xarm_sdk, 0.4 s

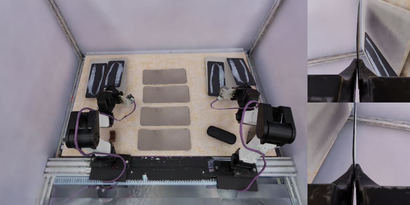R 425 -383 122, 96 -2 -26, 26 0 97, 2. L 379 342 121, 96 -13 -26, -27 -3 -96, 2. Camera -190 39 984, 48 7 -87, 7 -100 -4
right.set_servo_cartesian([425.1, -382.8, 122.2, 105.2, 0.1, 88.6])
right.set_gripper_position(16)
left.set_servo_cartesian([379.1, 342.5, 120.6, -105.3, -3.6, -96.6])
left.set_gripper_position(17)

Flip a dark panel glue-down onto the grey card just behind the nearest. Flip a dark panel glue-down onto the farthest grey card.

right.set_servo_cartesian([418.6, -373.9, 112.6, 110.1, -5.1, 89.7])
right.set_gripper_position(4)
left.set_servo_cartesian([379.0, 334.2, 118.4, -107.7, -9.8, -97.9])
left.set_gripper_position(0)
